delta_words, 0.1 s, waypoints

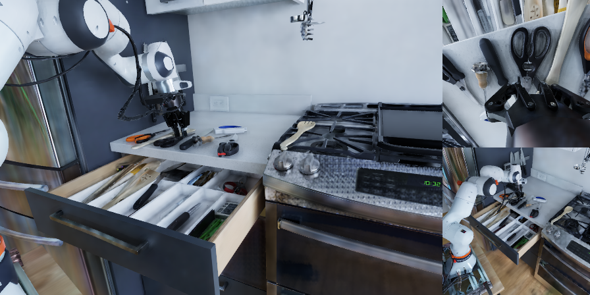R -180 299 1037, 14 99 -5, -77 14 62, 41. Camera 318, -2 33 94, 100 6 0

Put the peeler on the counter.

R left 4 up 44 near 13 tipaway 0 open 1
